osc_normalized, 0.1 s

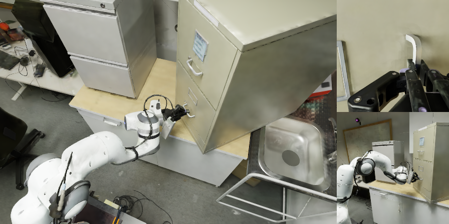R 744 -306 219, 69 -64 -33, -24 23 -94, 12. Camera 168 -448 1099, 51 22 -83, 39 -92 -1

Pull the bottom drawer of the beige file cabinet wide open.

[-0.083, 0.078, -0.002, 0.000, 0.000, 0.000, 1.00]
